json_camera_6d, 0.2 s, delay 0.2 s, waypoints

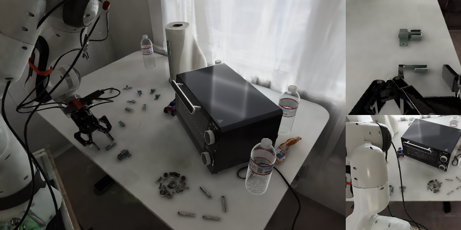R -258 111 906, 66 75 -11, -67 51 -55, 61. Camera 647, -9 -78 -62
{"arm": {"position": [-0.258, 0.111, 0.906], "rotation": [0.352, -0.430, -0.831, -0.666, 0.509, -0.545], "gripper": 0.061}}

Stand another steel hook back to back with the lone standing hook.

{"arm": {"position": [-0.266, 0.098, 0.904], "rotation": [0.357, -0.426, -0.831, -0.669, 0.504, -0.546], "gripper": 0.060}}
